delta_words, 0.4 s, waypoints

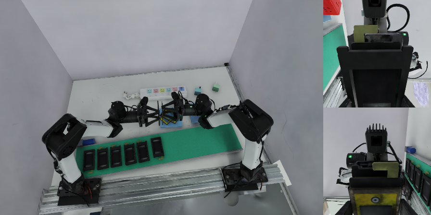R -5 754 471, -100 -3 -3, -2 100 -3, 55. L -42 754 445, 100 2 6, 2 -100 2, 56. Camera 967, -2 84 55, 100 3 0

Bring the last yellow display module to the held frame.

R left 14 down 4 near 21 ccw 3 tipright 1 close 16 L right 14 near 19 cw 3 close 16
